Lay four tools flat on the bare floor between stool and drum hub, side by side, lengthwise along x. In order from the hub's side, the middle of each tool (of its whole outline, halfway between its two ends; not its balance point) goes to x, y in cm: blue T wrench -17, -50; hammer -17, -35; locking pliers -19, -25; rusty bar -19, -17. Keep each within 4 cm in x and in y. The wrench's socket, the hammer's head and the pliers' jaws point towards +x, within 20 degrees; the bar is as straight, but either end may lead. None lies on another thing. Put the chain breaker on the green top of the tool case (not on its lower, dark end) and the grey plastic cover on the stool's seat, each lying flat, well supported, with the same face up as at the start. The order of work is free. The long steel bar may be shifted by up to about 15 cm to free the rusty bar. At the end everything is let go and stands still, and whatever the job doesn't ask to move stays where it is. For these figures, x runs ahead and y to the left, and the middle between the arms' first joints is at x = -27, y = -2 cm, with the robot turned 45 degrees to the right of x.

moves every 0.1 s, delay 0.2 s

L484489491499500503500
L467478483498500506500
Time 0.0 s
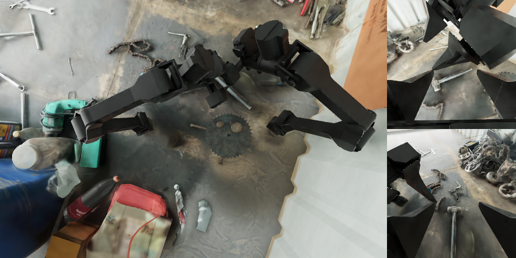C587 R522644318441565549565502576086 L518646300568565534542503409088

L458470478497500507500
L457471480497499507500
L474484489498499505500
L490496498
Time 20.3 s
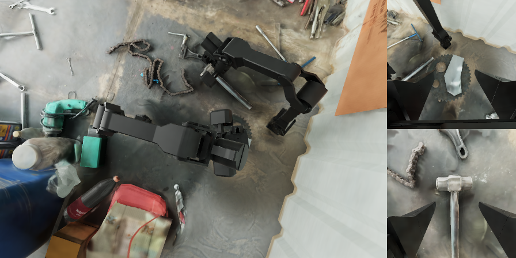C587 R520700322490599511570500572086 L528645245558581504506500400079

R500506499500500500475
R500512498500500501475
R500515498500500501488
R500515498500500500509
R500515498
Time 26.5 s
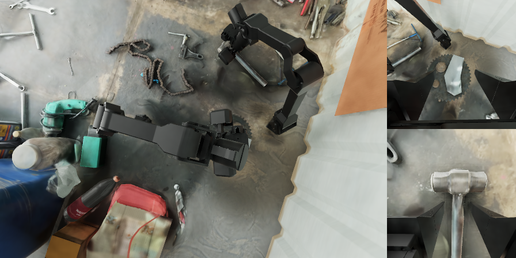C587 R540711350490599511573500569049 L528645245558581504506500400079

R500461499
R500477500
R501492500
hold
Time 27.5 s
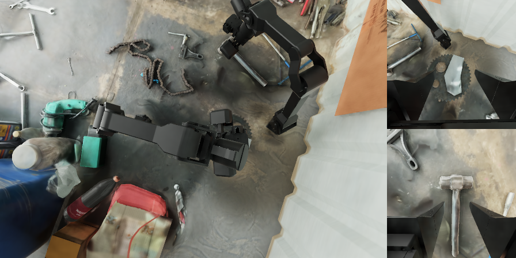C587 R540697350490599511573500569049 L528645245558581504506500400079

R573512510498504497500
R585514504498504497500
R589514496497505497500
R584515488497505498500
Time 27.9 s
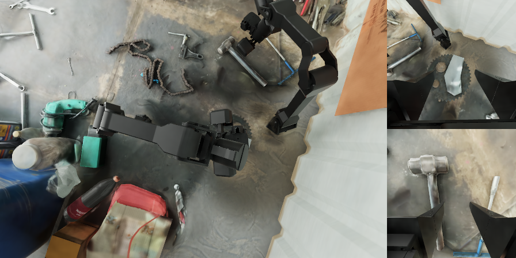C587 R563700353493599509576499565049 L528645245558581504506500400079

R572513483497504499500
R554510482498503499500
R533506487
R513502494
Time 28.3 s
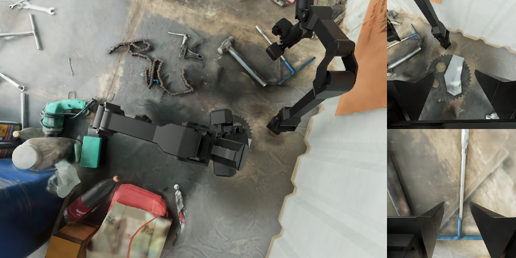C587 R594706348496600505580501560049 L528645245558581504506500400079

R502500499
hold
hold
hold
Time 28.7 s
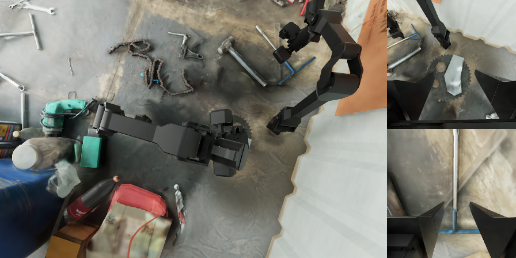C587 R600707346496600505580500560049 L528645245558581504506500400079

R500501500500501500491
R501503499500501500491
R501504498
R500505498499500500506
R500503499
R500503500
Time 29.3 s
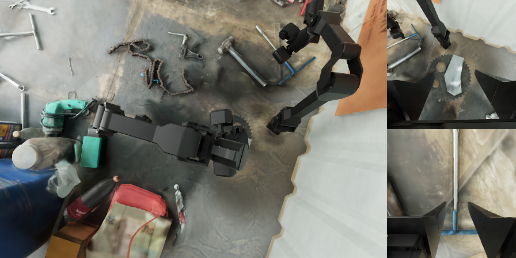C587 R600707345496600505581500559042 L528645245558581504506500400079

R501504499
R500505499
R501505499
R500503499
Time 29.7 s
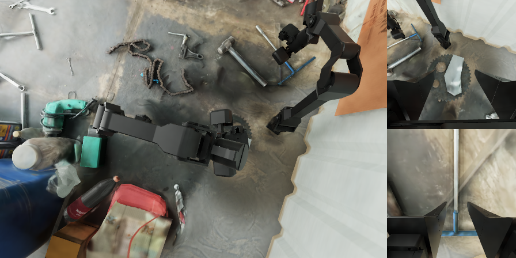C587 R600709345496600504581501559040 L528645245558581504506500400079

R501503499
R501504499
R500505499
R500504499
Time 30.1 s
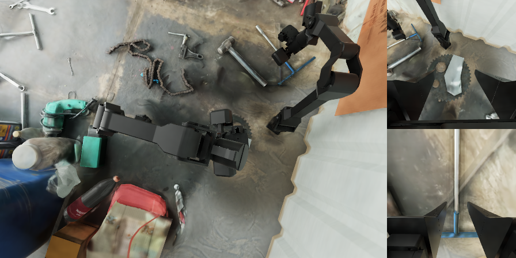C587 R600710345496600504581501559040 L528645245558581504506500400079

R500503499
R501503500
R500504500
R500505500
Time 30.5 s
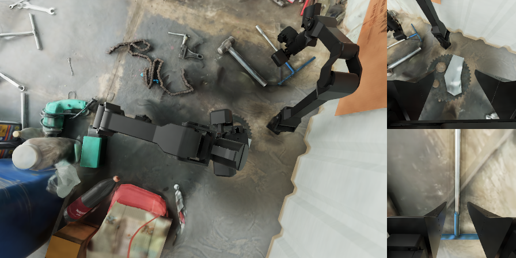C587 R600712344496600504581501559040 L528645245558581504506500400079

R500505500
R500505500
R500505499
R500505500
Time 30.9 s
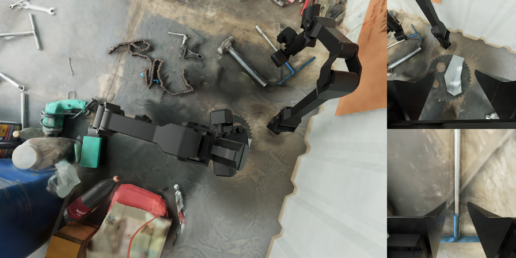C587 R600713344496600504581501559040 L528645245558581504506500400079

R500504501
R500505500
R500505499
R500505500
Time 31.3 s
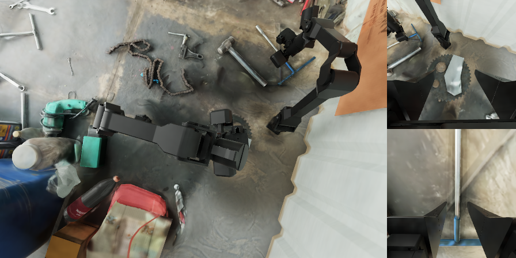C587 R600715344496600504581501559040 L528645245558581504506500400079

R500500500
R500500500
hold
hold
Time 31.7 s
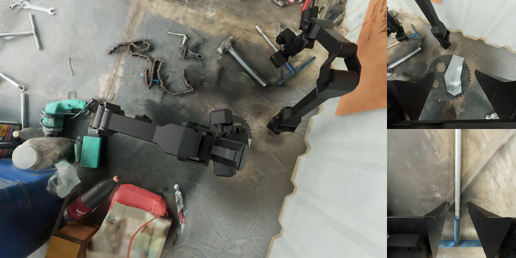C587 R600715344496600505581501559040 L528645245558581504506500400079

hold
R500500500
R500500500501499500500
R500500500501499500461
R500500499500499500461
R501500500500500500475
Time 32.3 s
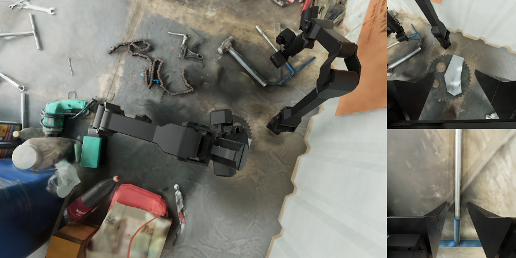C587 R600715344495600505580501559033 L528645245558581504506500400079

R502495502501500499494
R501497501501500499494
R502498501501500499494
R500476500
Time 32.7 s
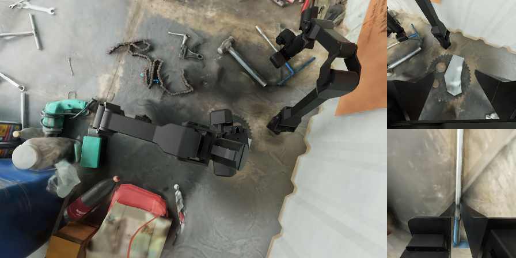C587 R600715344495600504580501560007 L528645245558581504506500400079

R500454500
R500464500
R500488500
hold
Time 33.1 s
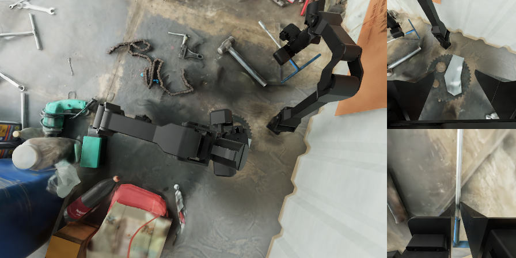C587 R600705344496600505580500560007 L528645245558581504506500400079

hold
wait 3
R488503509500496500494
R464512524500489500494
R455515527500488500494
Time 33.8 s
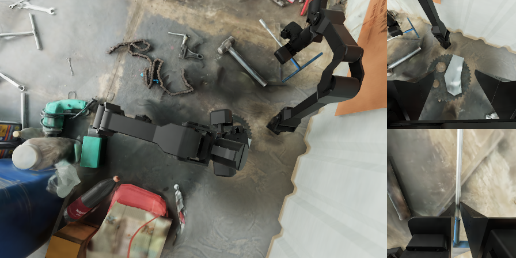C587 R599704345496600505580500560007 L528645245558581504506500400079

R474509515500494500494
R495503503
hold
hold
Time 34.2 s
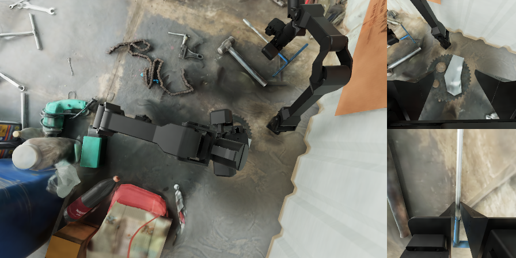C587 R587708352495600504572500569007 L528645245558581504506500400079

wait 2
R500506500
R500512500
R500512500499499501494
R500510501
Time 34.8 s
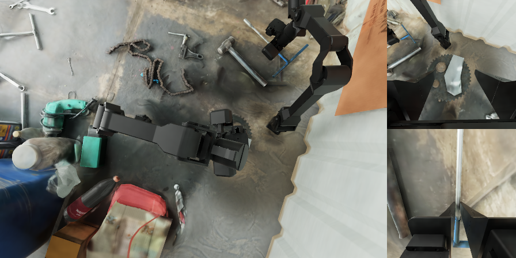C587 R587710352495600504572500569007 L528645245558581504506500400079

R500510500
R500509500
R500506500
R500503501500501500540
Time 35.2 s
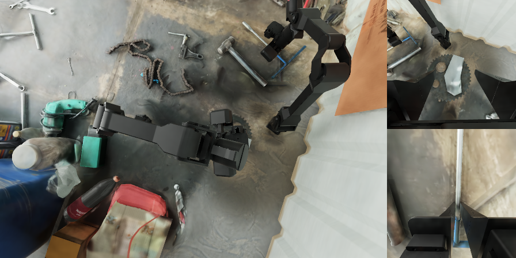C587 R588714352495600504571501570007 L528645245558581504506500400079

R500500501501501500540
R499500500500500500538
R499500500500500500516
hold
